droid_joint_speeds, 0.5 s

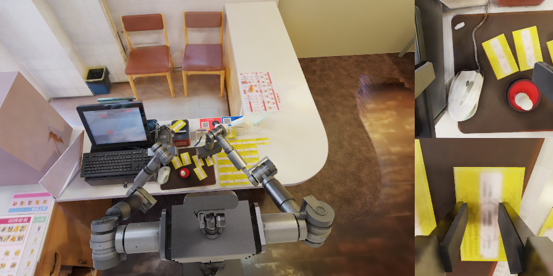R joints 156 -107 -121 -40 21 97 18, 533 -18 24, 11 4 -99, 28 -96 -1, 23. L joints -120 -94 137 -115 -6 126 -50, 498 230 155, 34 0 -94, 0 -100 0, 80. Camera -139 8 1390, 51 -2 -86, -6 -100 -2

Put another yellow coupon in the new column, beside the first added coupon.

[-0.04, 0.01, -0.02, -0.06, -0.01, -0.03, 0.02, 0.73, 0.00, 0.00, 0.00, 0.00, 0.00, 0.00, 0.00, 0.00]
